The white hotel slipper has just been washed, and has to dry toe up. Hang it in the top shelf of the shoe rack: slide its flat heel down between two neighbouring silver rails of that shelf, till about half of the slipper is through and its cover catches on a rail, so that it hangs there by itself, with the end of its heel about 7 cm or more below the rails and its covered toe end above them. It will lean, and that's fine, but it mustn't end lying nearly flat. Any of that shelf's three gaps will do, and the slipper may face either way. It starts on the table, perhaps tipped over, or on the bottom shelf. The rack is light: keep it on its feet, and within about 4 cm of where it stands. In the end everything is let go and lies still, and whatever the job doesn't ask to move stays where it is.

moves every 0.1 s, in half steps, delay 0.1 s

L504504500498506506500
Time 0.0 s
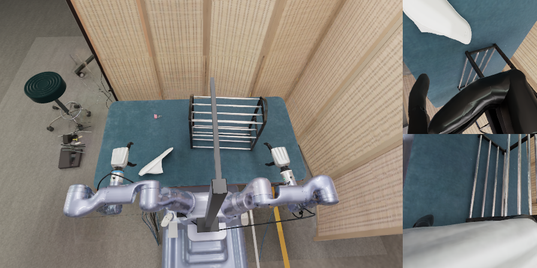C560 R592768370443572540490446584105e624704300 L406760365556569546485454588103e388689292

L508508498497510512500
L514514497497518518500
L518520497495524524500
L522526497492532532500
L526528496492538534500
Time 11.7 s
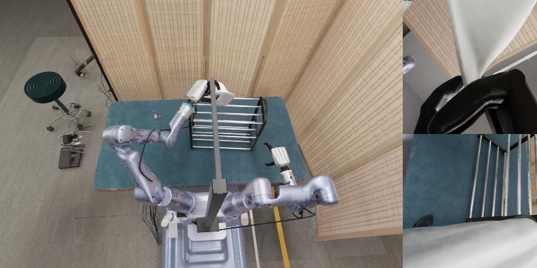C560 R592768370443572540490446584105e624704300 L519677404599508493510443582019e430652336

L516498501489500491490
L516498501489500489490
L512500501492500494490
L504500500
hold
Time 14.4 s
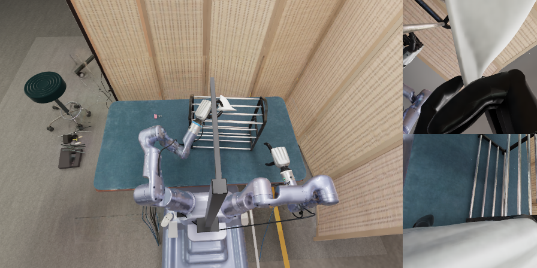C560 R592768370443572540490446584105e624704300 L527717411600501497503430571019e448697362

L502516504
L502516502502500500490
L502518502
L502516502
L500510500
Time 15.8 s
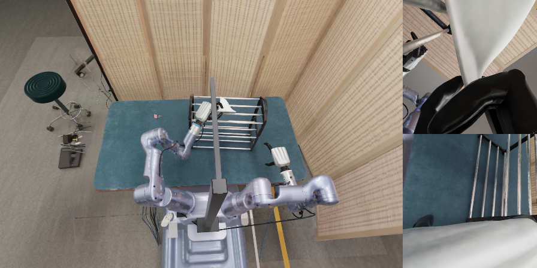C560 R592768370443572540490446584105e624704300 L527722412600501497503428570021e449702362

L500500500500500500540
L500500500500500500523
L500500500500500500512
L500500500500500500505
hold
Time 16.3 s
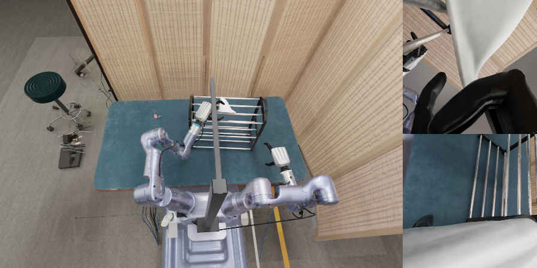C560 R592768370443572540490446584105e624704300 L527722412600501497503428570063e449702362

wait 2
L486490501
L472478504
L449460507
L436450506
L429446510
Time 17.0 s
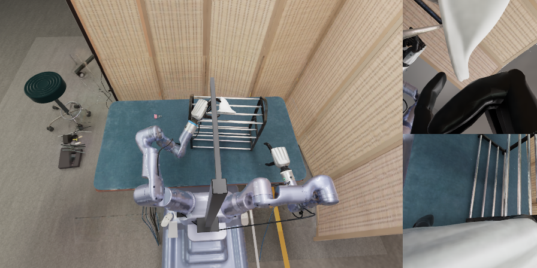C560 R592768370443572540490446584105e624704300 L520716413600501496503429570063e444696361

L431448508
L460472504
L488492501
hold
hold
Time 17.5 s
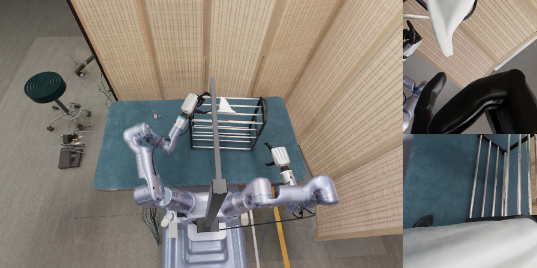C560 R592768370443572540490446584105e624704300 L509708414600501497503428570063e435687359

hold
hold
hold
hold
hold
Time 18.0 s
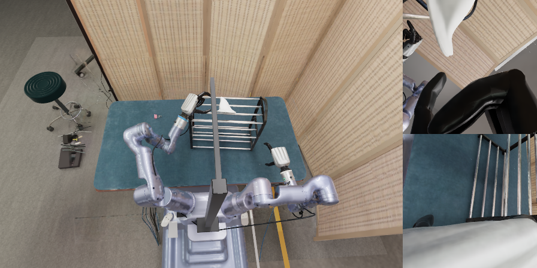C560 R592768370443572540490446584105e624704300 L509708414600501497503428570063e435687359

hold
hold
hold
hold
hold
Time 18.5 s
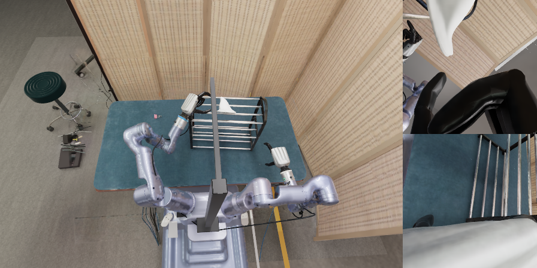C560 R592768370443572540490446584105e624704300 L509708414600501497503428570063e435687359

hold
hold
hold
hold
hold
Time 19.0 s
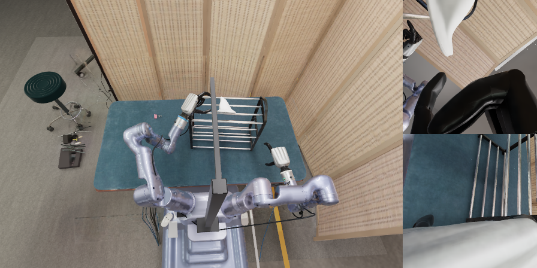C560 R592768370443572540490446584105e624704300 L509708414600501497503428570063e435687359

done
